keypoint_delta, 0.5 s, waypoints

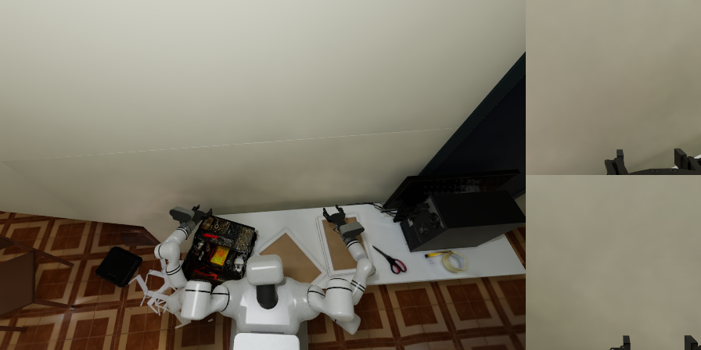R 306 1191 560, -27 26 93, 96 4 27, 62. L -323 1180 562, 23 57 79, 96 3 -29, 62. Camera 1490, -2 84 54, 100 3 0

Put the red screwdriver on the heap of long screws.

L485493495481523477558521471
